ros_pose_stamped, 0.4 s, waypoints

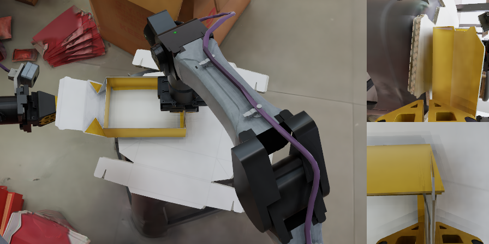R 396 35 26, -1 -1 -100, 12 -99 1, 3. L 364 291 38, 29 -88 -37, 7 -36 93, 0. Camera 118 7 700, 34 4 -94, 10 -99 0
right_pose: {position: {x: 0.3961, y: 0.0349, z: 0.0256}, orientation: {x: 0.998, y: 0.059, z: -0.005, w: 0.005}}
right_gripper: {position: 0.0031}
left_pose: {position: {x: 0.3645, y: 0.2910, z: 0.0378}, orientation: {x: 0.819, y: 0.111, z: 0.102, w: 0.553}}
left_gripper: {position: 0.0000}

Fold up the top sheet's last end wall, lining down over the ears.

right_pose: {position: {x: 0.3962, y: 0.0350, z: 0.0257}, orientation: {x: 0.998, y: 0.059, z: -0.004, w: 0.005}}
right_gripper: {position: 0.0000}
left_pose: {position: {x: 0.3692, y: 0.2711, z: 0.0268}, orientation: {x: 0.872, y: 0.060, z: 0.027, w: 0.486}}
